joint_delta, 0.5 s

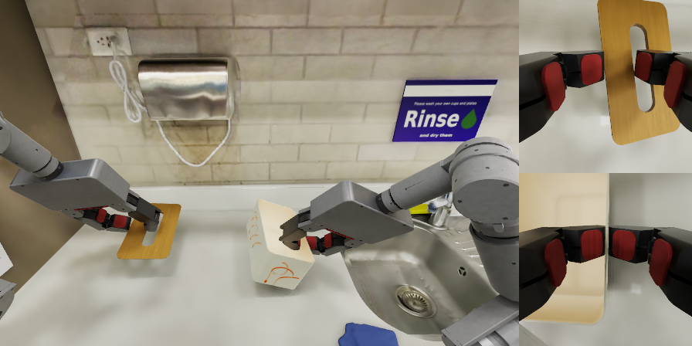R joints 162 -94 59 95 44 -110 -118, 638 -103 73, 46 47 -76, 10 -87 -48, 1. L joints -155 -78 120 -102 -37 120 -44, 697 350 100, 51 -13 -85, -8 -99 10, 19. Torso joints 492. Base. Camera 124 -1 547, 90 -1 -44, -2 -100 -1

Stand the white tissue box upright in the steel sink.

R500521517512515480482499 L487472533525514498489491 B500500500
